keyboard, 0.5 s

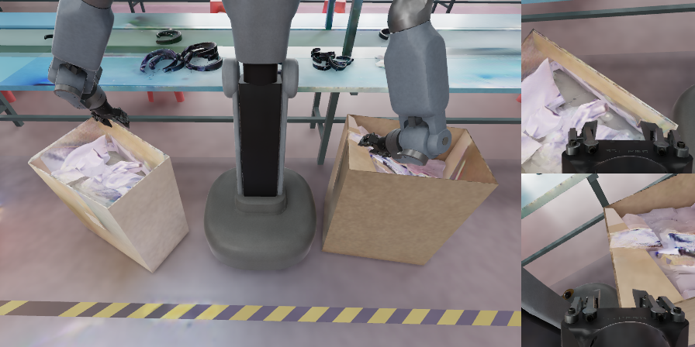R 357 589 711, -9 69 72, 87 40 -28, 46. L -516 580 820, -8 87 48, 100 9 0, 61. Camera 554, 0 71 71, 100 0 0

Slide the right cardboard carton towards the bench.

R> a5 f19 s22 e2 j2 x1 L> a3 f14 s24 k1 q2 j1 x1
